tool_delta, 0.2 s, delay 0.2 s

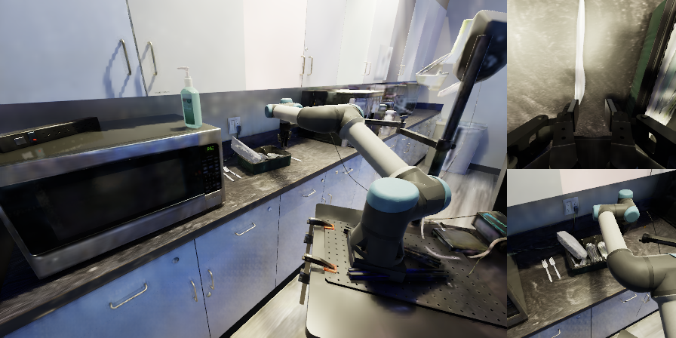R 213 430 1364, 1 100 -2, -72 0 -69, 32. Camera 519, 0 41 91, 100 0 0

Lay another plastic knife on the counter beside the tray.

R481607496502520525489
